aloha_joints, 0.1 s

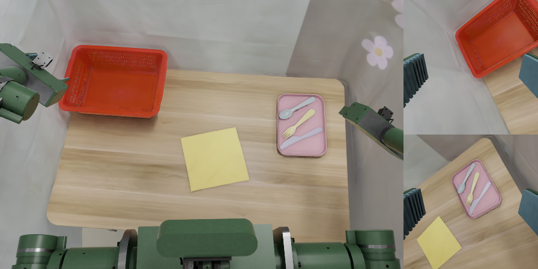R joints 98 99 -98 -127 -158 29 14, 337 -393 350, 56 -1 -83, -50 -80 -33, 86. L joints 94 -87 74 105 20 39 13, 459 376 421, 59 1 -81, -52 -77 -38, 86. Camera 1 14 1176, 35 -1 -94, -2 -100 0
[1.637, -1.527, 1.293, 1.835, 0.356, 0.677, 0.225, 1.00, 1.707, 1.725, -1.705, -2.222, -2.753, 0.510, 0.248, 1.00]

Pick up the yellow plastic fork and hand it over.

[1.637, -1.527, 1.294, 1.836, 0.356, 0.675, 0.225, 1.00, 1.699, 1.726, -1.707, -2.220, -2.744, 0.505, 0.239, 1.00]
